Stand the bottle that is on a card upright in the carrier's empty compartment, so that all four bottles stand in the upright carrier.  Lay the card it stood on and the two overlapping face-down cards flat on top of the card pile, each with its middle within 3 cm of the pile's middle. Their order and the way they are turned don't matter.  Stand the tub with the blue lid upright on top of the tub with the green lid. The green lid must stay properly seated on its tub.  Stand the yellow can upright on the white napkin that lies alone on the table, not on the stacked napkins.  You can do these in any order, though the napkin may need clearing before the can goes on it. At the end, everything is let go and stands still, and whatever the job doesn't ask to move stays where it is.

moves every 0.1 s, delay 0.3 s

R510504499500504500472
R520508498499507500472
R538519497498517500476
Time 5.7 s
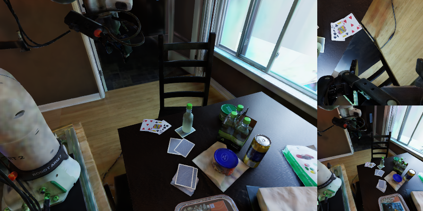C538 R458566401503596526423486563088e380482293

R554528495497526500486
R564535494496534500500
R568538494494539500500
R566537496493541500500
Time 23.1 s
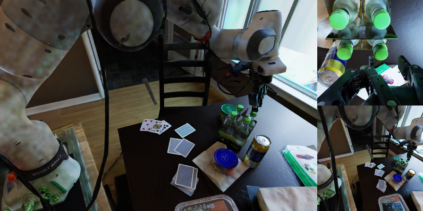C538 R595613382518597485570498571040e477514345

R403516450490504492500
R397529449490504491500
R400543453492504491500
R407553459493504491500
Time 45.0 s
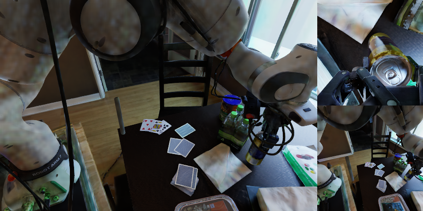C538 R587628348501600500541500591059e479512329

R421492489499475500490
R441498491499482499490
R458503493498488499490
R474505495498492498490
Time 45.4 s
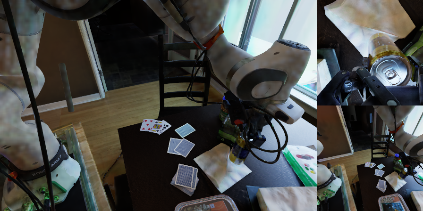C538 R569626347499600501513499599059e470499327

R484505496498495498490
R490504496499497498490
R494504496499498498490
R496501496499498498490
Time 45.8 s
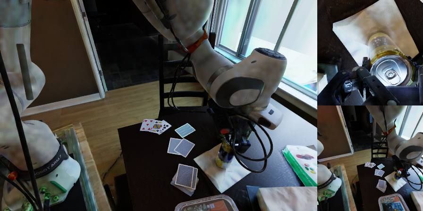C538 R558630345498600501501499600059e466495326

R497499497498498498490
R497498497498498498490
R497498497498498498490
R497498497
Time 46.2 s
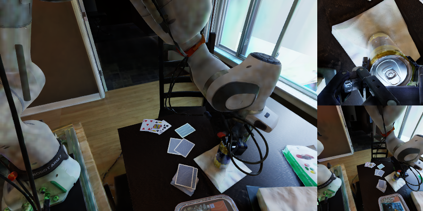C538 R557632345498600501501499600059e466495326

R497498497
R496498497
R496497497
R496497497
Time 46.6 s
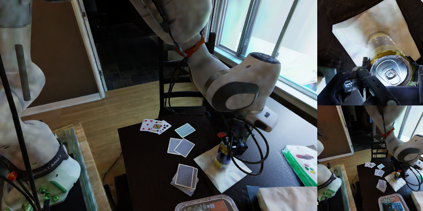C538 R557632345499600500499500600059e466495326

R496497497
R496497497
R497497499
R498497501
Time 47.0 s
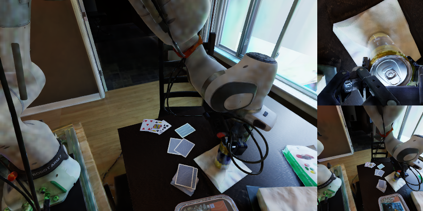C538 R557632345500600500498500600059e466494325

R499497502
R499497502
R500497502
R500497502
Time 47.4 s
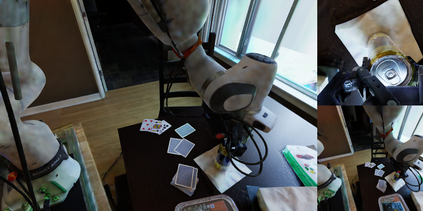C538 R556632344500600499499501600059e466494325

R501497502
R501498501
hold
hold
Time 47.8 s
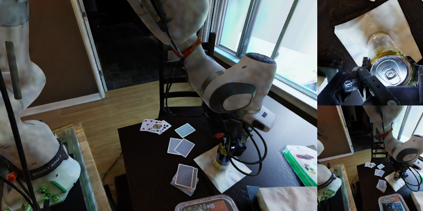C538 R556632344500600499499501600059e466494325

hold
hold
R500499500500500501529
R500499500500500501529
R501490500500500500529
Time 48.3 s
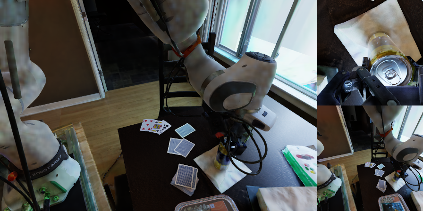C538 R556632345500600499499501600059e465494325

R500483500501500500521
R499469502501499501512
R497458503
R492457512502496501500
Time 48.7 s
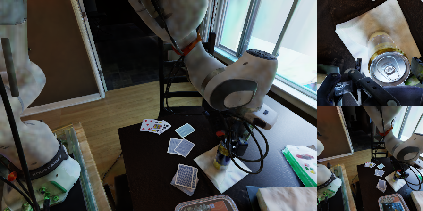C538 R556630344500600499499501600080e464493325

R488461519502494501500
R478481535502490501500
R468499547502487501500
R460522558502482502500
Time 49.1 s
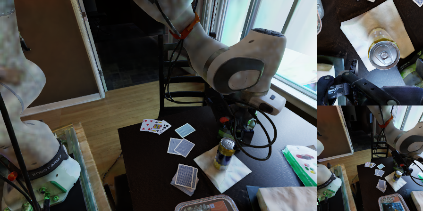C538 R556617345500600498498502600088e458488326

R456536565502479501500
R458547565502477500500
R462553564502476499500
R466558560502475498500
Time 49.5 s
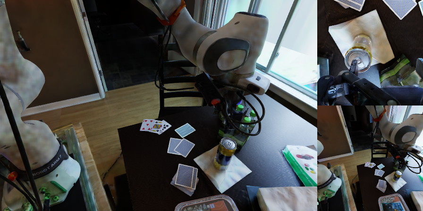C538 R548613359499600498486502599088e453484329

R470562559502476498500
R475563553502479498500
R479562547502482499500
R486557536502486499500
